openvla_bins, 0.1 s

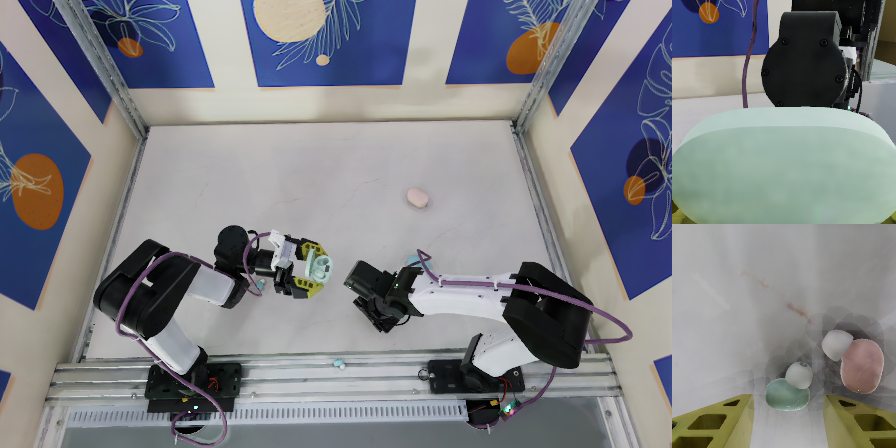R 79 205 977, -19 33 92, 68 72 -11, 35. L -30 100 866, 99 14 -9, -16 84 -51, 58. Camera 961, -1 -52 -86

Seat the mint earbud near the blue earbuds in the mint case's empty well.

127 129 127 127 126 128 96 128 128 128 128 128 128 49
